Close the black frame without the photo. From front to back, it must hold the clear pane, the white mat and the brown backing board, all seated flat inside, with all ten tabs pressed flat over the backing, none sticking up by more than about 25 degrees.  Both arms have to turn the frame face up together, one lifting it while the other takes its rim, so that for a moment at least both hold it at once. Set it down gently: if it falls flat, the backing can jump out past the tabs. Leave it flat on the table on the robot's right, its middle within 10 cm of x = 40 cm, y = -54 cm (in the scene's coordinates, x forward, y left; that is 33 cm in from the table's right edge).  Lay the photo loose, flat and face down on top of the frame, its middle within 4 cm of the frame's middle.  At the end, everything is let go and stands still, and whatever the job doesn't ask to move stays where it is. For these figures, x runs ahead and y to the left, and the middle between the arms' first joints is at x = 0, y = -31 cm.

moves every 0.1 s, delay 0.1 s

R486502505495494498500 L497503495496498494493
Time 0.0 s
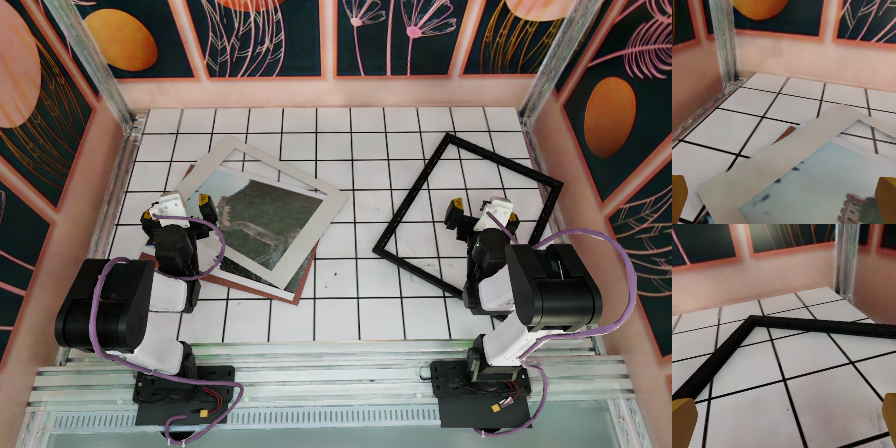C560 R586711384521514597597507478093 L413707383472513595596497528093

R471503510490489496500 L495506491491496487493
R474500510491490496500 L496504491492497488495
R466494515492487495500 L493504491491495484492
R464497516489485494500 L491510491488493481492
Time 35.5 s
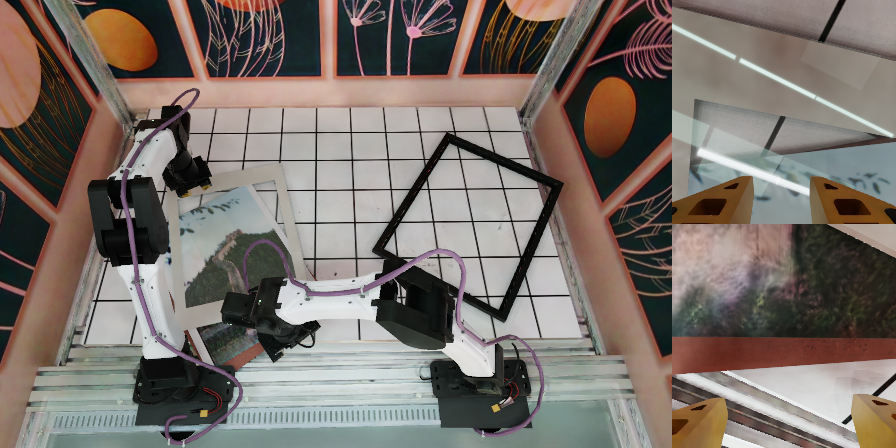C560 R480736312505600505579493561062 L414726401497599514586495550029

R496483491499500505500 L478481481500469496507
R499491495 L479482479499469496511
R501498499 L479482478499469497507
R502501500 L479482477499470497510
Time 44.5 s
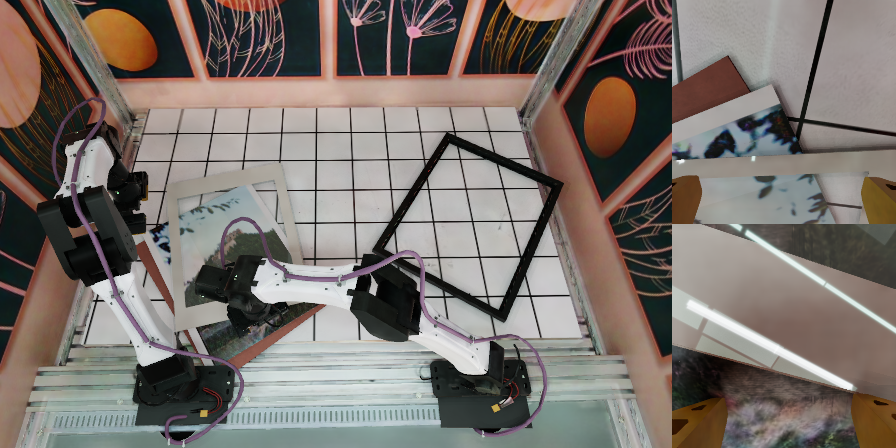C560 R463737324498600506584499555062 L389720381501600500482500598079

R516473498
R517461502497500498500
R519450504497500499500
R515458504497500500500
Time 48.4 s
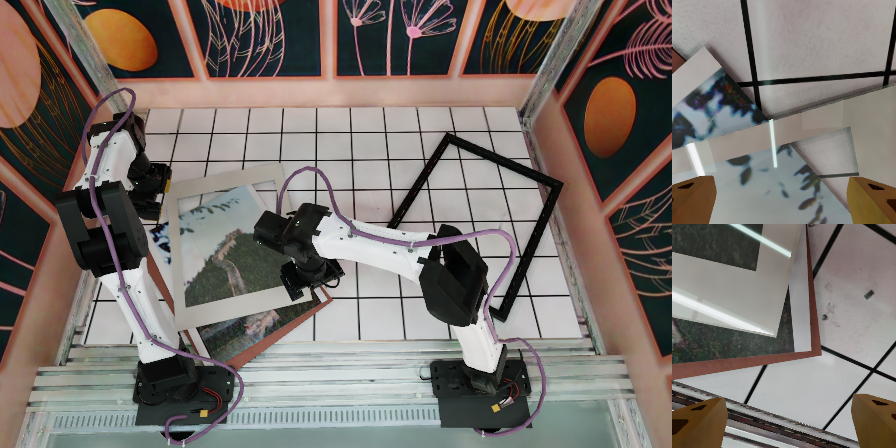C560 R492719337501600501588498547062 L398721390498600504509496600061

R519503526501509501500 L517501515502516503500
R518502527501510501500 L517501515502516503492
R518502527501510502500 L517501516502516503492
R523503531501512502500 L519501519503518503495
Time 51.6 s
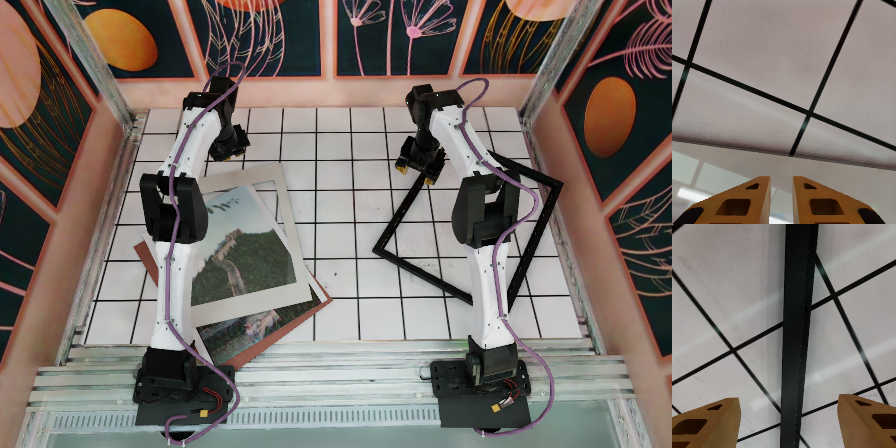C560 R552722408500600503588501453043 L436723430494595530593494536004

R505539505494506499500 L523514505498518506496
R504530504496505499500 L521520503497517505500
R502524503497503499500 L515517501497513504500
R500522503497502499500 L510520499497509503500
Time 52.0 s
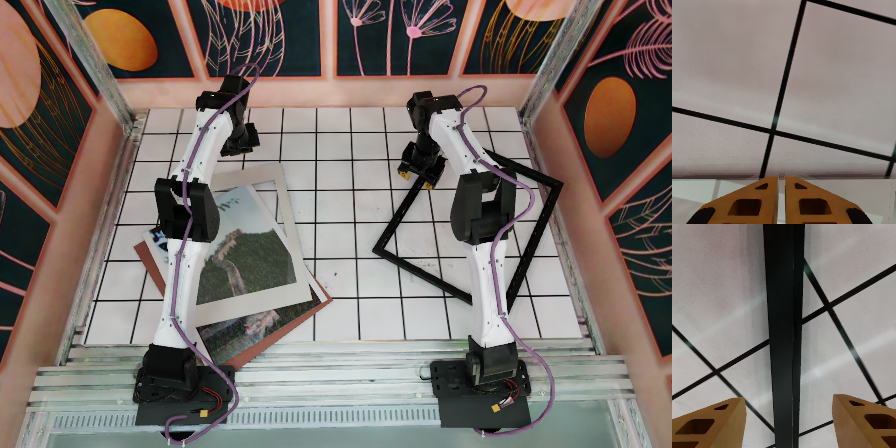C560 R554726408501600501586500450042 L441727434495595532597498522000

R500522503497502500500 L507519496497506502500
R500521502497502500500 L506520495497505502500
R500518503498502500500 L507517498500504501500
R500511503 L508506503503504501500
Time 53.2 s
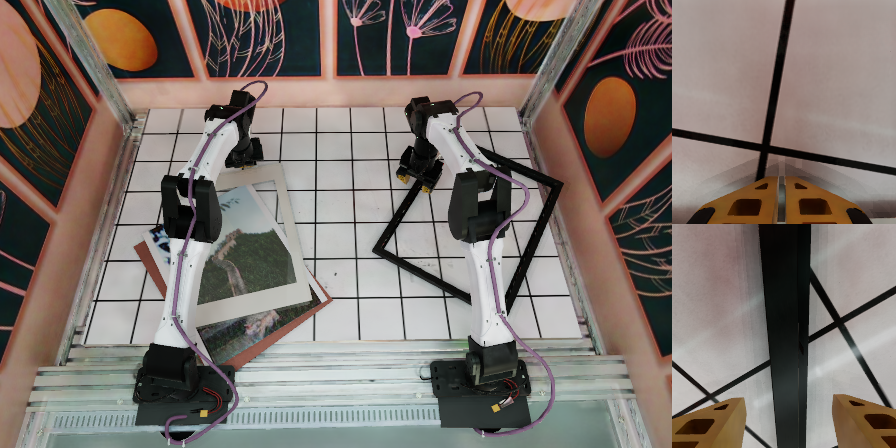C560 R554732409501600499585499448042 L441738432494596527598501519000

L508501500501503500500
L508501500501503500500
L508501500501503500500
L508501500501503500500
R500498500 L507501499
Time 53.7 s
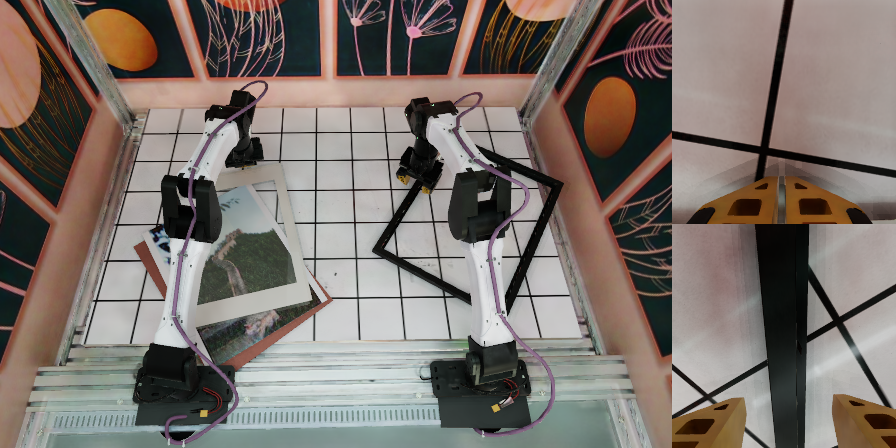C560 R554732409501600498585498448042 L441738432494596528598501519000

R500498500 L507501498
R500498500 L507501498
R500498500 L506501498
L507501498
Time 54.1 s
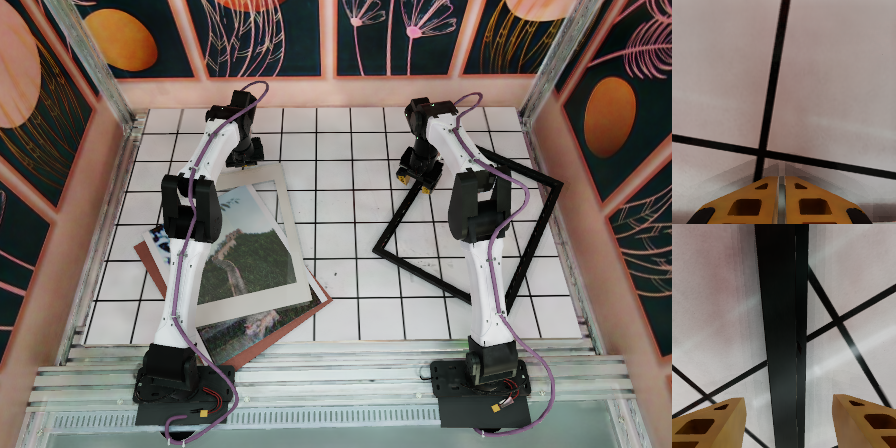C560 R554732409501600498585498448042 L441738432494596528598501518000

L507501498
L506501498
L505501497
L504501497
L504501497
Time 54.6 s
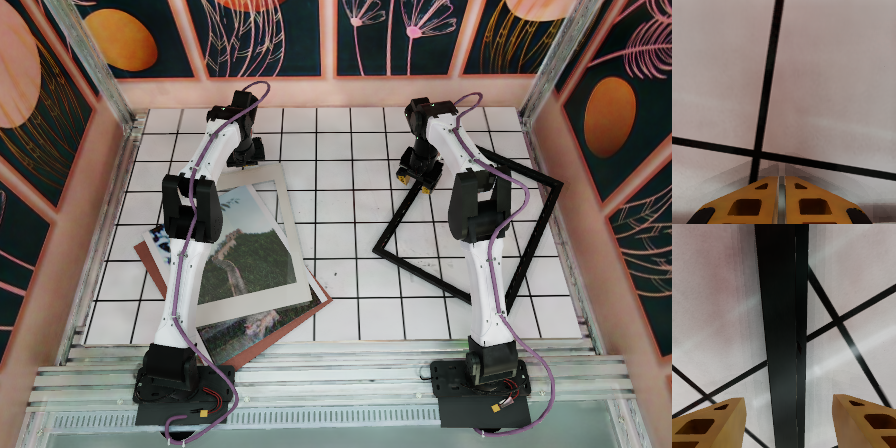C560 R554732409501600498585498448042 L442738433493596529598502518000

L504501497
L504501497
L504501497
L503501497
L503501497
L503501497
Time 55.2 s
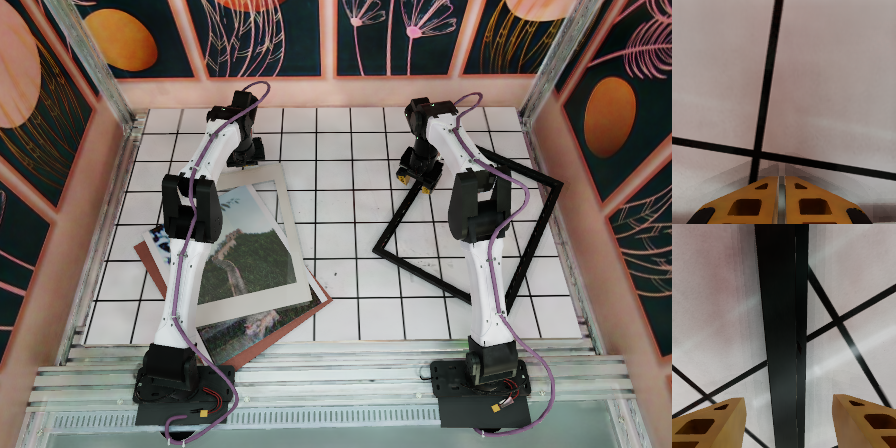C560 R554732409501600498585498448042 L442738433493596529598501517000

L503501497
L503501497
L503501497
L503501497
L503501497
L502501497
L502501497
L501501497
L501501497
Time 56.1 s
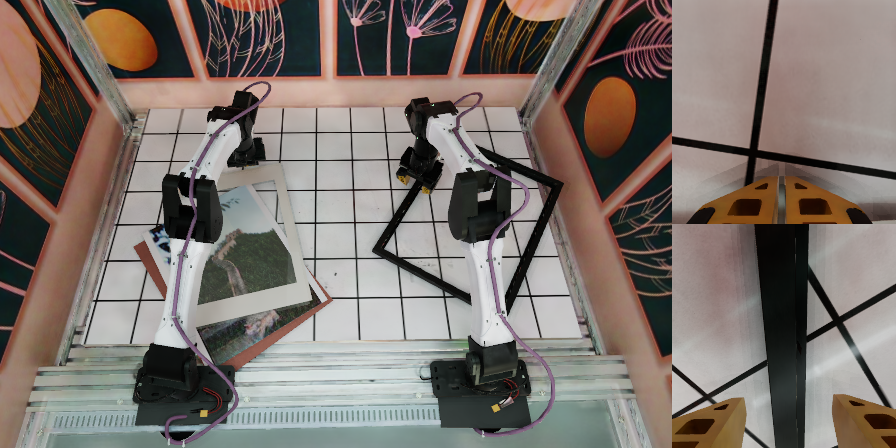C560 R554732409501600498585498448042 L442738433494595529599501517000

R500506500 L502502495497500499500
R500512500 L502502493496500499500
R500514500 L503502493496500499500
R500515502 L503502491495500498500
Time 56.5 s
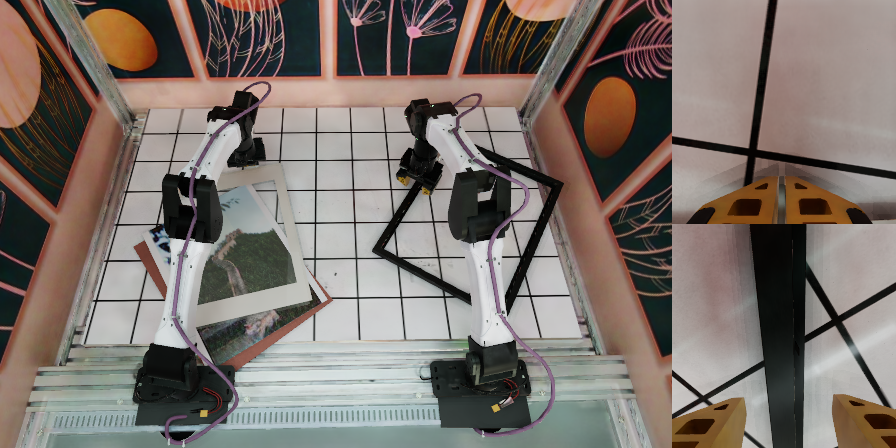C560 R554734408501600496585497448042 L443738432494596529599501517000

R499514505 L502502490494500499500
R499512505 L501501490495500499500
R500509505502500500493 L499501490495499499500
R499507504502500500493 L497501493495499500500
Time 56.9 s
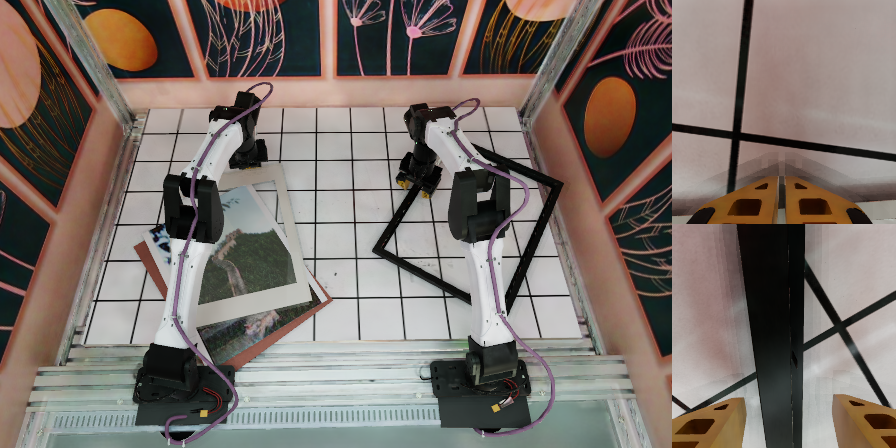C560 R554736408501600497585497448039 L445738430496596526599500515000

R499506504502500500489 L496501490494498500500
R499506504502500500492 L496501489494498500500
R499506503501500500468 L496503491495498501500
R499504503501500500472 L496503492495498501500
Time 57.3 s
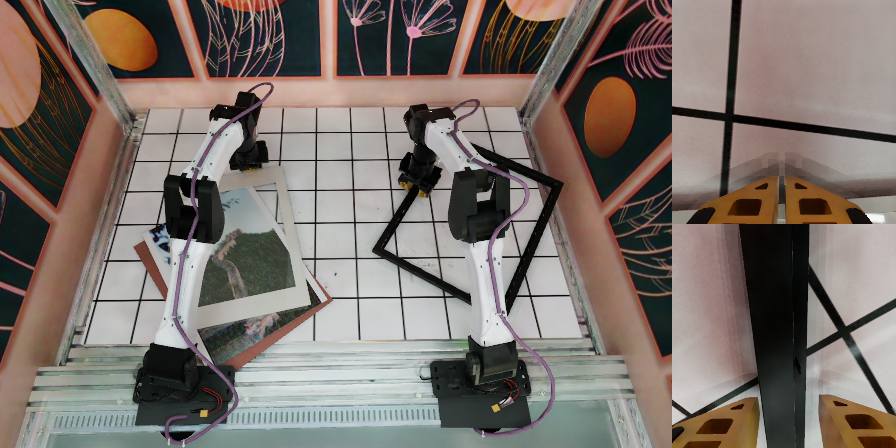C560 R554737409500600498585499448015 L446738428498598522599499515000

R500504501500500500486 L495502494496498501500
R501503500500500499485 L494501497497497501500
R501503500500500499485 L494501500498497501500
R501503500 L493502501499497501500
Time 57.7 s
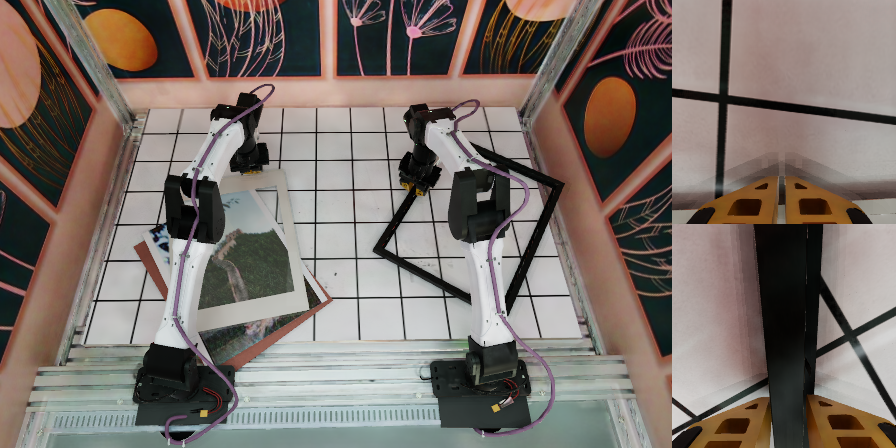C560 R553737409500600498585499448016 L446738426498598519599499514000

R501503500 L493503501
R501503500 L493503501
R501503500 L493503501
R501503500 L494502502
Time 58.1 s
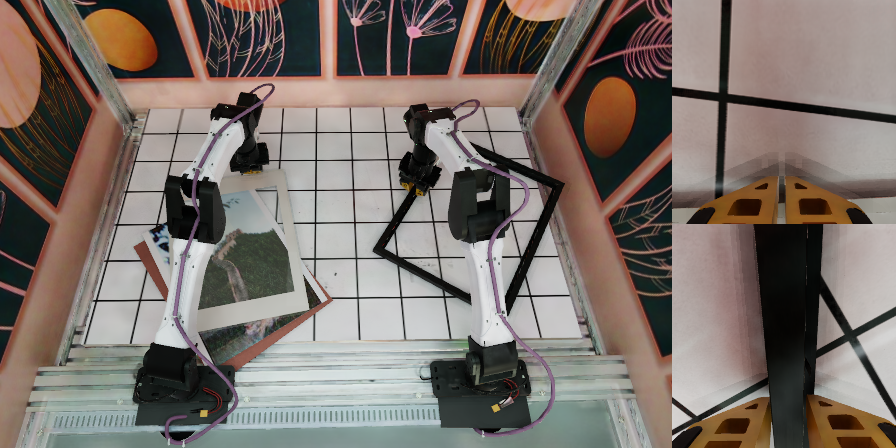C560 R553737409500600498585499448016 L446738426498598518599500514000

R501503500 L494501501
R501503500 L495501501
R501503500 L496501501
R501503500 L496501501
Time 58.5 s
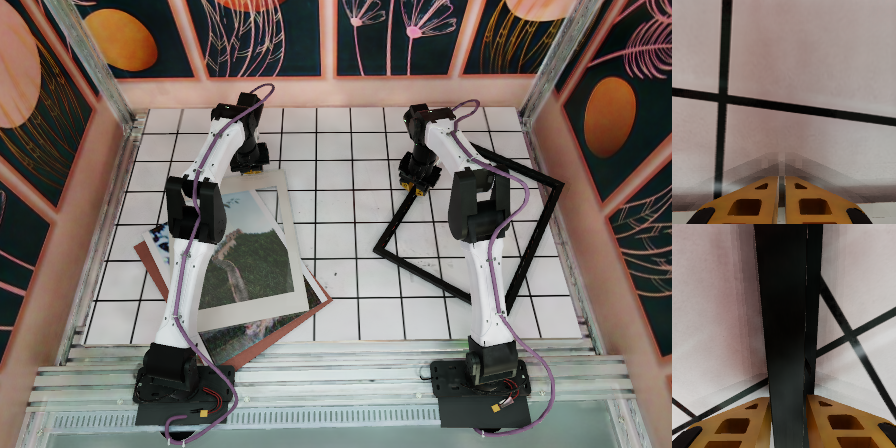C560 R553737409500600498585499448016 L446738426498598518599499515000

R501503500 L496501501
R501503500 L497501501
R501503500 L497501501
R501503500 L497501501
R501503500 L498501501
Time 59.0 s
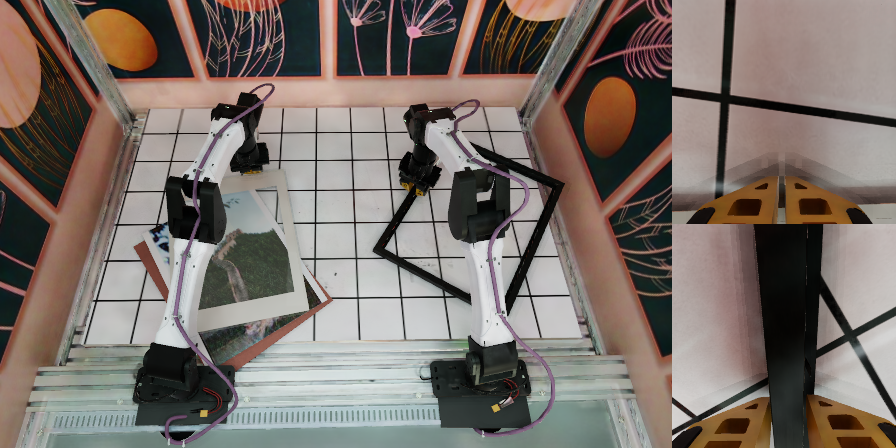C560 R553737409500600498585499448016 L446738426497598518599500516000

R501503500 L498501501
R501503500
R501503500
R501503500
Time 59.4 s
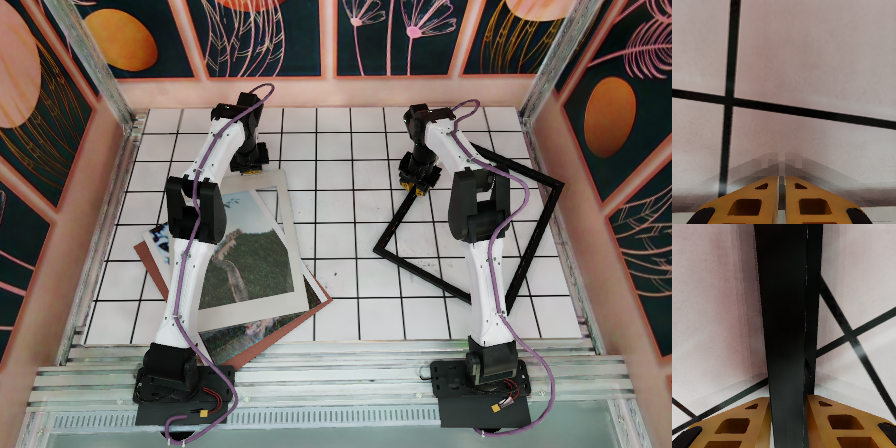C560 R553737409500600498585499448016 L446738426497598519599500516000

R501503500
R501503500
R491501488500493499490 L499499504502500500500
R482498477500485499490 L498497508504500500500
R483498476499485499490 L498496509504500500500
R474495472499479500490 L497494511506500501500
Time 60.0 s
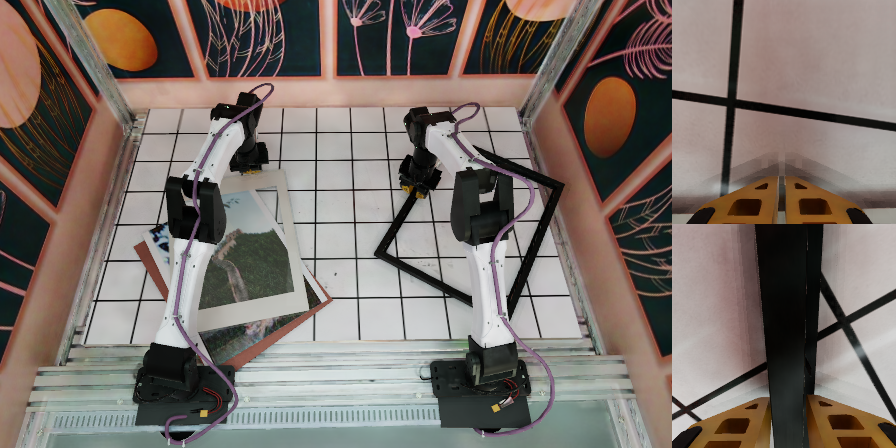C560 R552737405501600499588499452016 L445738426496598519599500516000

R469493468499475500490 L496491515508501501500
R473493470498477500490 L498491514508501501500
R472493466498474500490 L501483511507501500500
R475492463499473500490 L502476508507501500500
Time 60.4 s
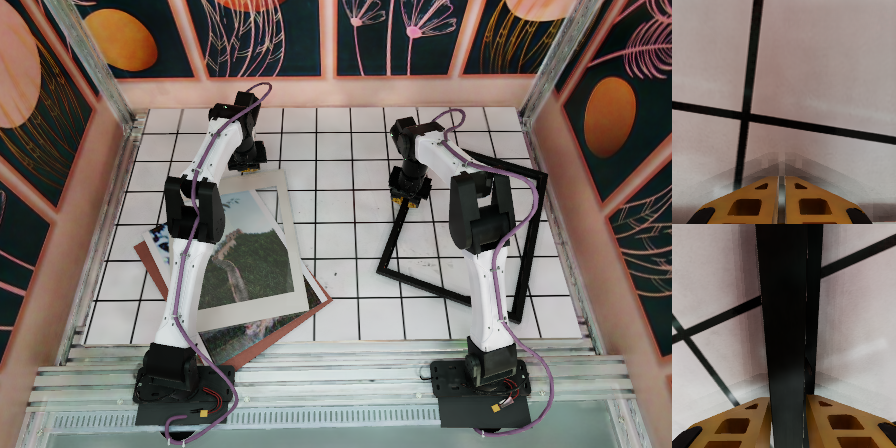C560 R545737398501600500595499468016 L444738428495598521598501517000

R482492469499477500490 L503476507506502500500
R481492467499475500490 L503468505507502500500
R480492465499473500490 L504459503507502500500
R482492457499469500490 L503452500507500499514
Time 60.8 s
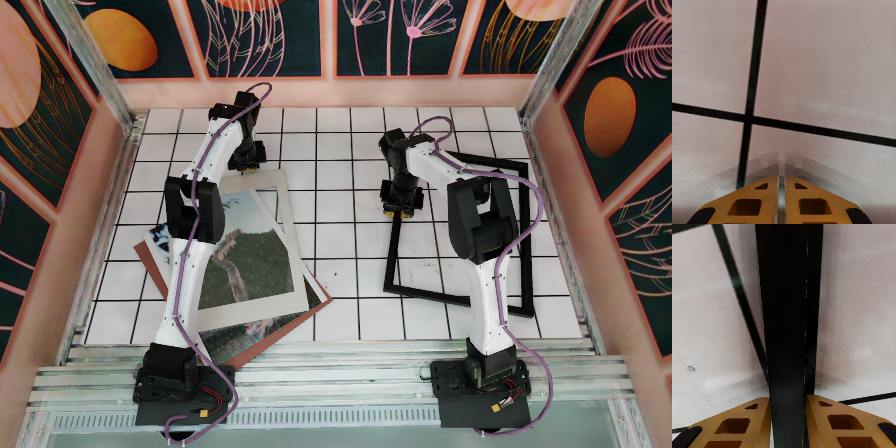C560 R541737388501600500599499487016 L443738428494598521598502518000

R482492455499467500490 L502445497507499499506
R486492456499466500490 L498443491507494497505
R489492457499467500490 L493442485507489496500
R494492459500467500490 L486449477506482495508
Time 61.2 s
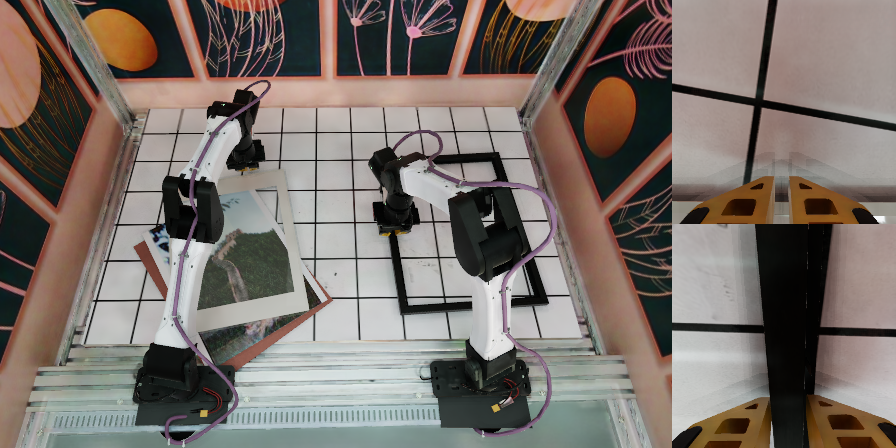C560 R537737375501600499599499515016 L442733424493598518598503521004

R497492459500467500490 L481457477507477494508
R501492461500466500490 L479465479508474494512
R502492463500466500490 L480468482508473494508
R506492465501466501490 L482469483509473494511
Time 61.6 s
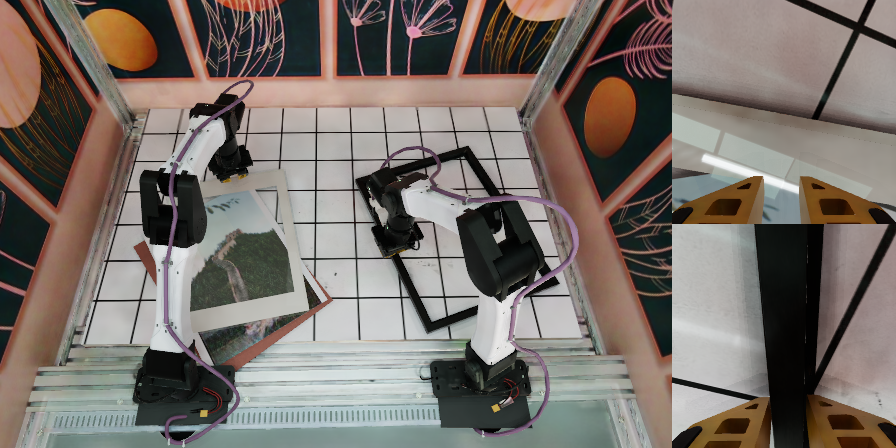C560 R538737362502600498591499541016 L434730412492599511590503544019

R510492467501465501490 L482469482509473494507
R513492468500465501490 L482469479509473494511
R514492471501465501490 L482469479509472493508
R517492473501465501490 L482471479509472493511
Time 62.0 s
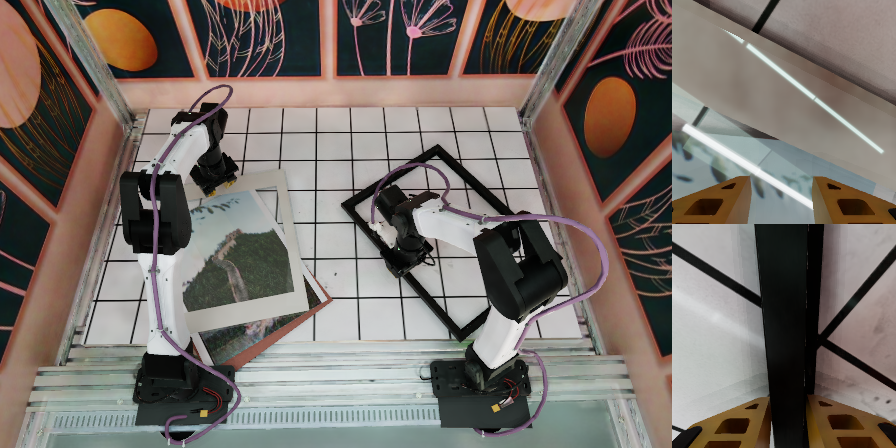C560 R543737352502600498576500565016 L426729402491599507574502567032

R520492475501465501490 L483473478508472493508
R523492479501466501490 L484475477508473493511
R525492481501466502490 L485476477507473494508
R528492485501467502490 L485476476507473494511
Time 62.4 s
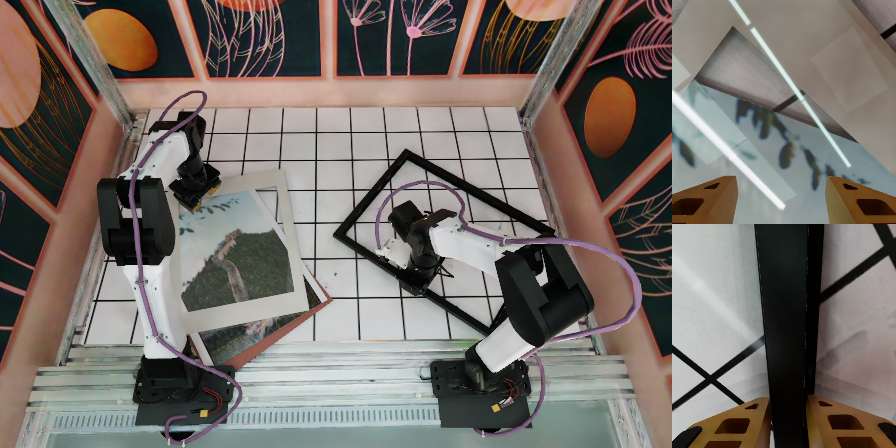C560 R551737343502600499553500585016 L417727393492600503553501585045

R530492487501466502490 L485477476507473494508
R531493489500465502490 L485478474506473494511
R531493490500464502490 L484479474506473494507
R532494492500464502490 L485480473506473495511
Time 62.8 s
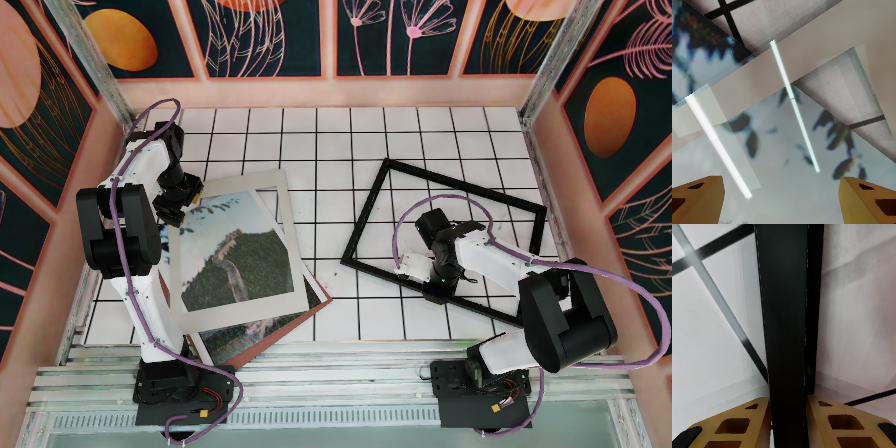C560 R562737339502600499530500596016 L410726384494600500527502596059

R532496493500463502490 L485481471505473495508
R530497495500465502490 L487481473505475496511
R525498495499467502490 L489482477505478496507
R520499496499470502490 L493483480504482496500
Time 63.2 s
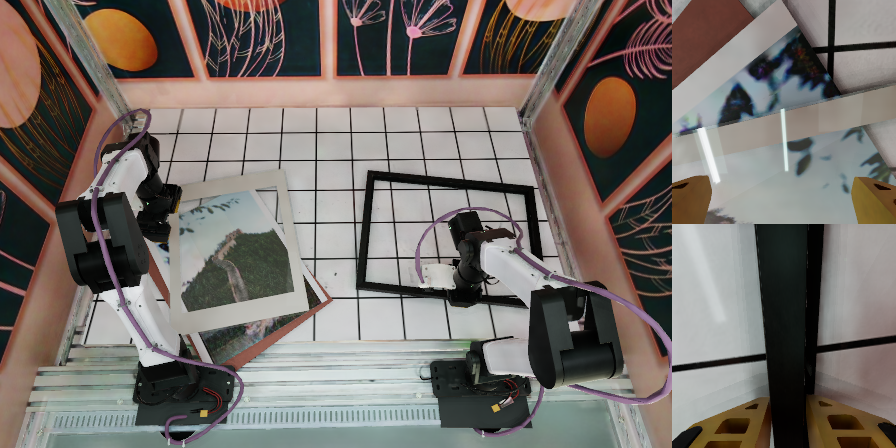C560 R573737338502600500506500600016 L402725375496600498500502600072

R511499497499476502490 L499484487504488497500
R504499497499481501490 L502485487504490497508
R499499496499485501490 L504485486504491497508
R497498496499488501490 L502485485503492497500
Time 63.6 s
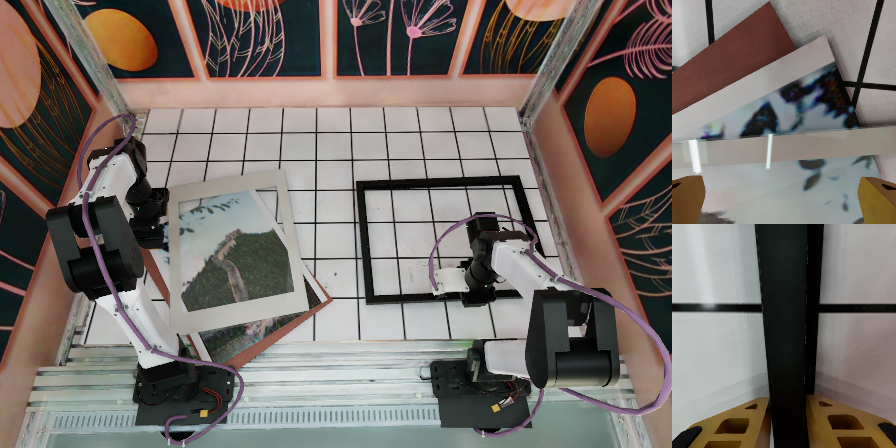C560 R577737338501600500493500600016 L399725372497600497488503599079

R497498496499490501490 L501484487504492497500
R497499497499491502490 L502485487503493497500
R498499497499494502490 L504485486503494497500
R497499497499496502490 L504485486503494497500
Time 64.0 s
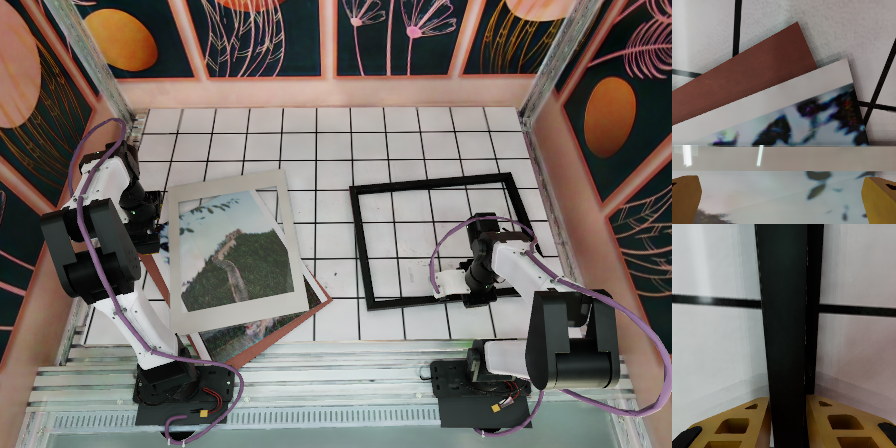C560 R577737338502600500486500599016 L397724370498600497480502598079

R497499497499498502490 L506485486503495497500
R497499498 L507485489503497497500
R498499498 L509486491503498498500
R498499499 L510486492503499498500
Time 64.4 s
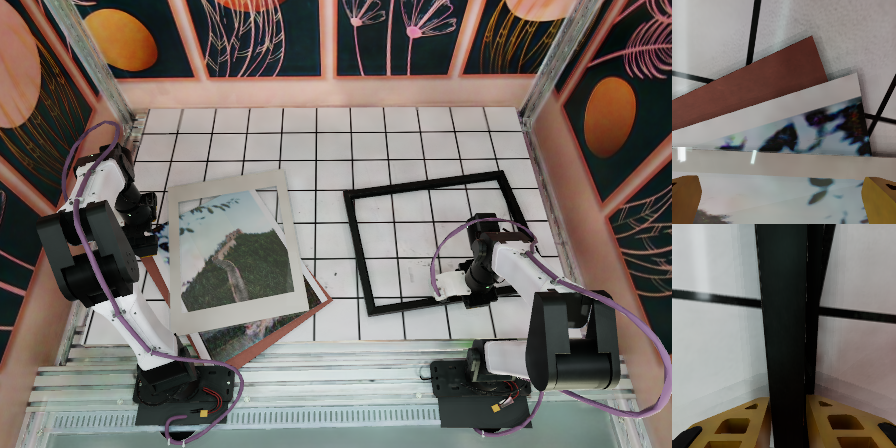C560 R577737338501600500483500599016 L396724369499600497476502597079

R498499499 L510486492503500498500
R498499499 L510486492503500498500
R498499499 L508486494503500498500
R498499499 L506490496
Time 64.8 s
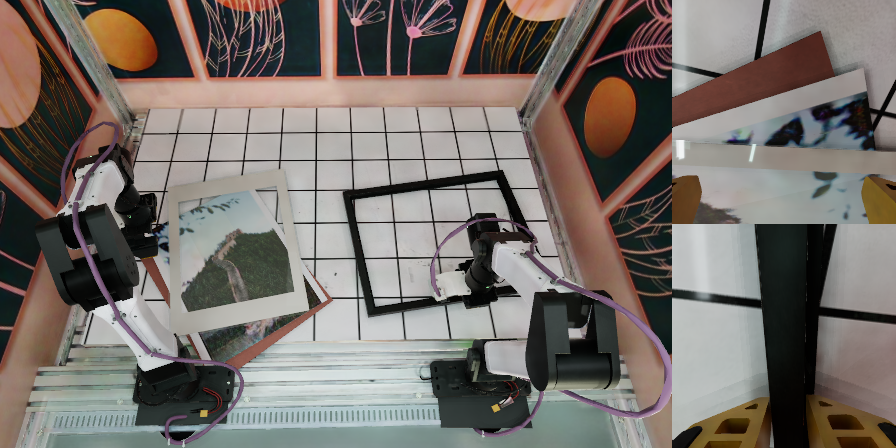C560 R577737338501600500483500599016 L397721367500600499476500597079

R498499499 L504496498
R498499499 L503501498
R498499499 L502502499
R498499499
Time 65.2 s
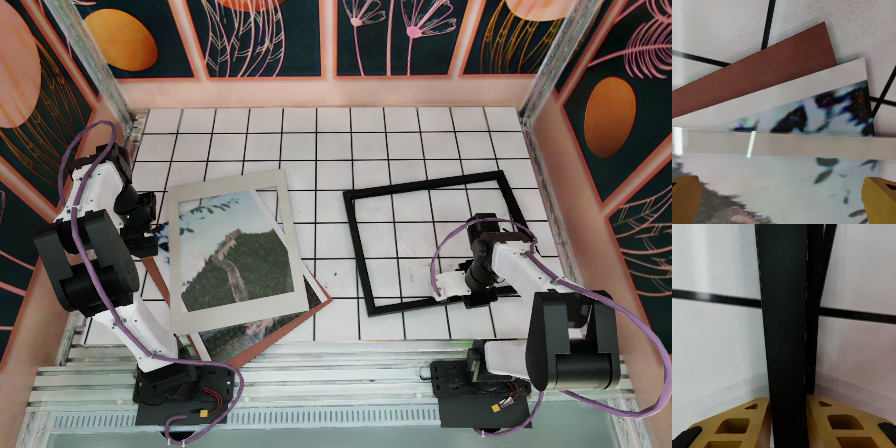C560 R577737338501600500483500599016 L398720366501600500475500597079

R498499499
R498499499
R498499499
R498499499
hold
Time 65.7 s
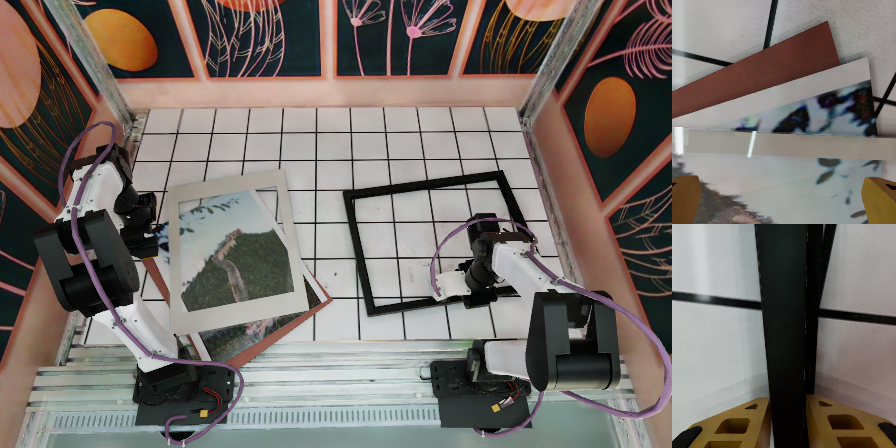C560 R576737338500600500483500599016 L398720366501600500475500597079

hold
hold
hold
hold
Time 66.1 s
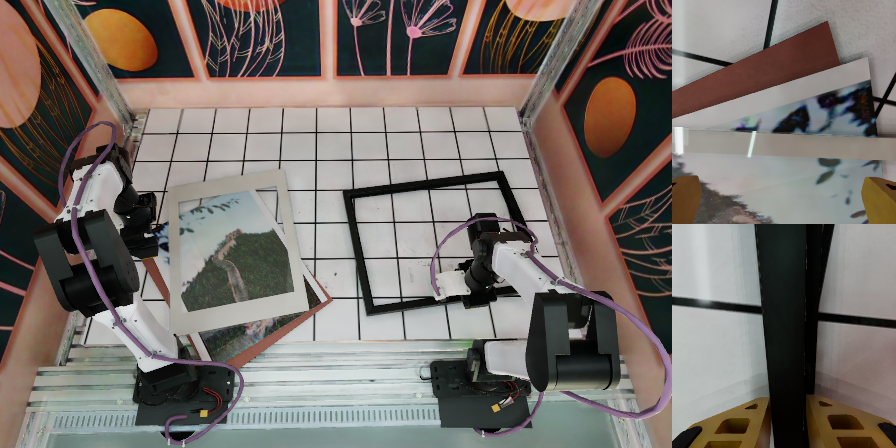C560 R576737337499600500484500599016 L398720366501600500475500597079

hold
hold
R502500500
R502500500500500498525
R502500500500499498525
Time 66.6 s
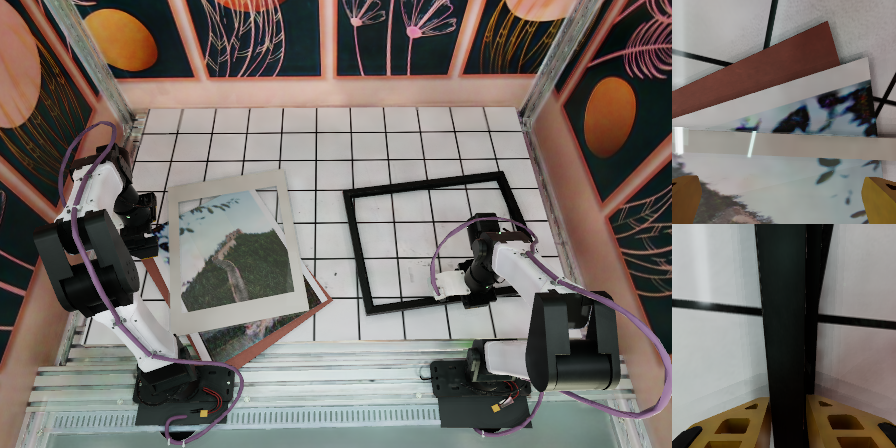C560 R575737337499600499485500599019 L398720366501600500475500597079

R503500501500499498521
R505500506503498497500
R505500508504498497500
R504500508504498497500
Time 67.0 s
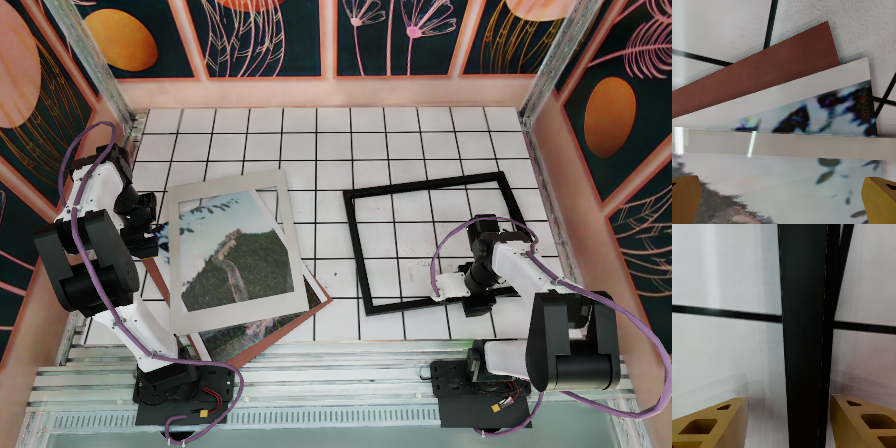C560 R575737335498600497486503599040 L398720366501600500475500597079

R504488508504498497500
R504476508503499497500
R502466508503500498500
R500463502
R487475500498507502500
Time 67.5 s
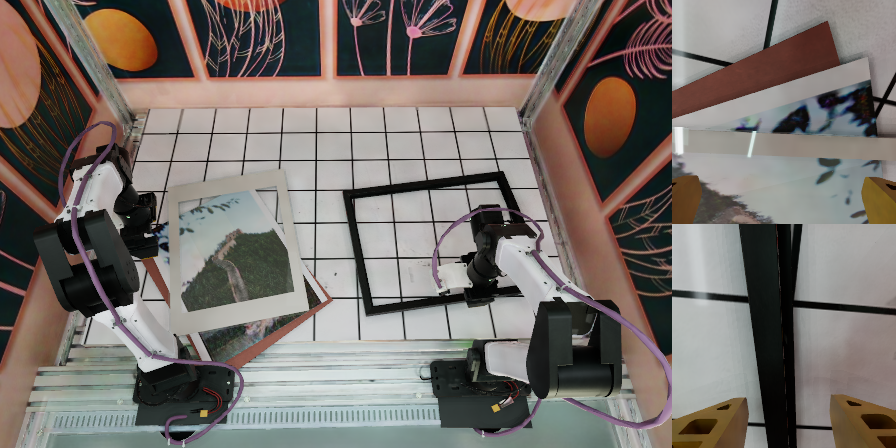C560 R575728341499600504486496599040 L398720366501600500475500597079

R476485502497513505500
R465494507497520508500
R459498512497524511500
R468501510497521510500
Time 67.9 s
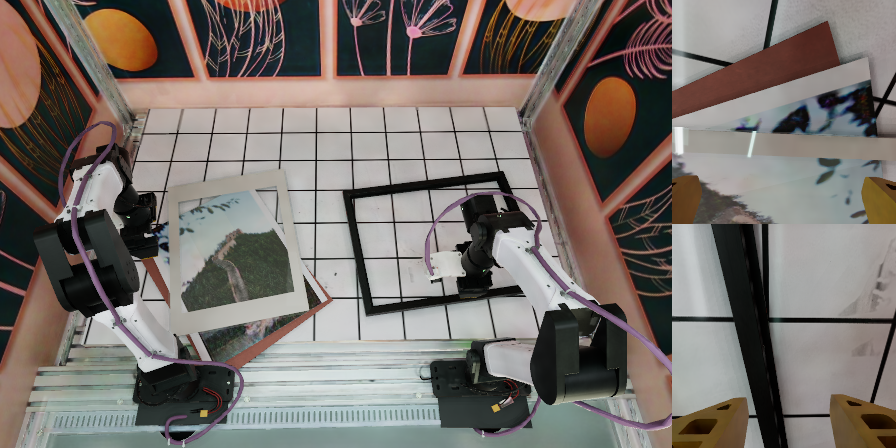C560 R567723343495600504497496600040 L398720366501600500475500597079

R466501515498522511500
R463499521499523512500
R466499521500518510500
R463499523500520512500
